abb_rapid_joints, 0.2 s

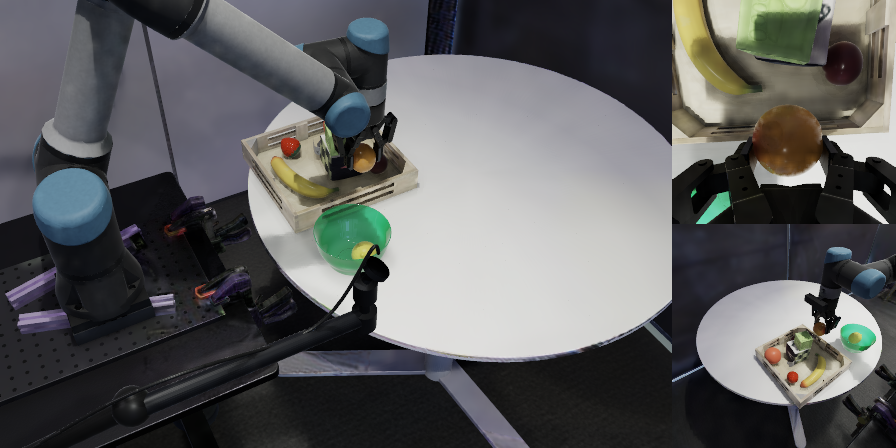R joints -188 -66 110 -133 -89 -95, 567 64 128, -1 2 -100, 100 -4 -1, 52. Camera -17 -952 1096, 32 63 -70, 89 -46 -1
MoveAbsJ [-187.5,-66.2,109.7,-133.0,-89.1,-95.4], vmax, fine, tool0;
g_MoveTo 52.5;

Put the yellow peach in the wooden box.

MoveAbsJ [-184.1,-57.2,107.1,-139.8,-89.7,-90.0], vmax, fine, tool0;
g_MoveTo 12.4;
